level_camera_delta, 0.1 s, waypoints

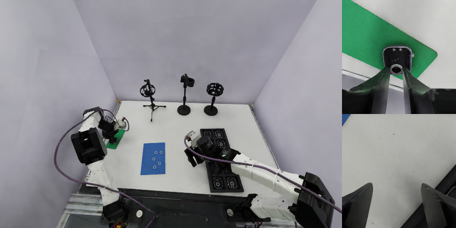R 104 713 326, -44 72 53, 77 0 64, 63. L -414 781 492, 29 95 10, 33 0 -94, 16. Camera 832, -2 75 66, 100 3 0

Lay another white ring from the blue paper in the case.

R500500500501501500501 L493515503500500501494
